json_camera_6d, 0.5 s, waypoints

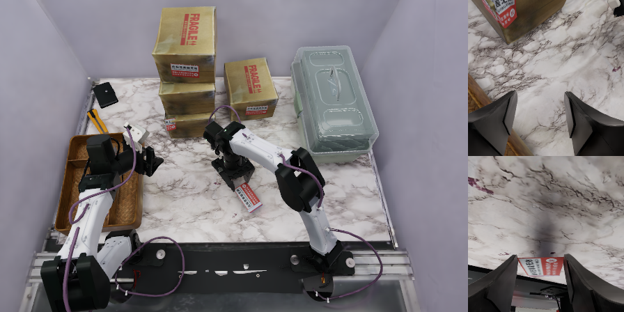R 15 93 1002, 2 52 85, 82 -50 29, 52. L -263 -4 935, 54 -43 73, 82 46 -33, 54. Camera 982, 1 -46 -89
{"right": {"position": [0.015, 0.093, 1.002], "rotation": [-0.573, -0.695, 0.434, 0.819, -0.497, 0.285], "gripper": 0.052}, "left": {"position": [-0.263, -0.004, 0.935], "rotation": [0.192, -0.777, -0.600, 0.822, 0.461, -0.334], "gripper": 0.054}}

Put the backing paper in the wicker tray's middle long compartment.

{"right": {"position": [0.006, 0.062, 0.978], "rotation": [-0.289, -0.882, 0.371, 0.948, -0.209, 0.241], "gripper": 0.046}, "left": {"position": [-0.185, 0.019, 0.902], "rotation": [0.134, -0.692, -0.709, 0.688, 0.580, -0.436], "gripper": 0.054}}
